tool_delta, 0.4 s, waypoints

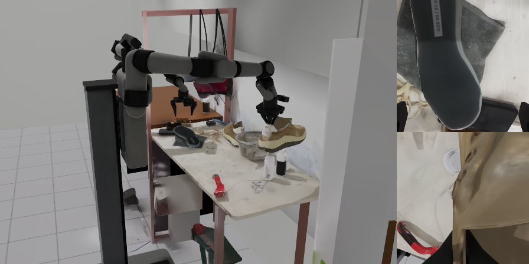R 305 554 1605, 9 97 22, 70 10 -71, 7. L -82 665 2117, -1 100 0, -96 -1 -26, 88. Camera 837, 0 34 94, 100 0 0

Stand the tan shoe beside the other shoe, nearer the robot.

R567344558510493452493 L500500500500500500501
